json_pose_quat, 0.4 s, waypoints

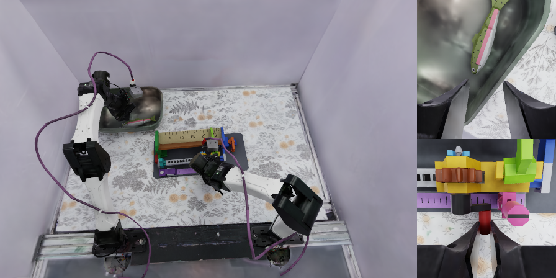R 263 -54 64, 64 5 -77, 7 -100 -2, 15. L 516 312 138, 34 -32 -88, -83 -54 -12, 45. Camera -81 -27 966, 48 -3 -88, -4 -100 1
{"right": {"position": [0.263, -0.054, 0.064], "rotation": [0.018, -0.939, -0.028, -0.341], "gripper": 0.015}, "left": {"position": [0.516, 0.312, 0.138], "rotation": [0.061, 0.846, -0.477, 0.232], "gripper": 0.045}}

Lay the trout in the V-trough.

{"right": {"gripper": 0.000}, "left": {"position": [0.532, 0.296, 0.093], "rotation": [0.056, 0.774, -0.593, 0.215]}}
